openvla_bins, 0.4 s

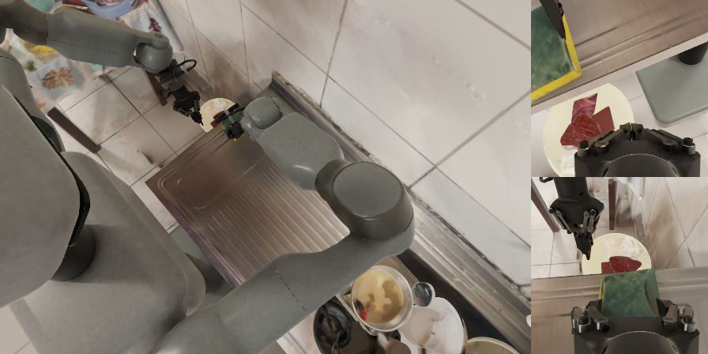R -82 -163 1024, -28 -11 95, 79 -59 16, 75. L -214 -178 1111, 33 57 75, -89 44 5, 3. Camera 949, 0 -32 -95

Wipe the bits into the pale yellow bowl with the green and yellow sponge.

133 129 118 128 128 128 171 128 128 128 128 128 128 0
